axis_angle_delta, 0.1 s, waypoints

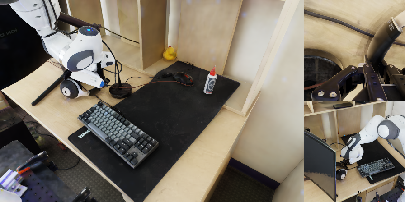R 586 227 27, 14 26 -96, -28 94 21, 17. Camera 92 -468 620, 62 45 -65, 58 -82 -1

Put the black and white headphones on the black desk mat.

position: -0.2 -0.1 0.9; rotation: -0.28 0.87 0.40 0.1; gripper: 0.0
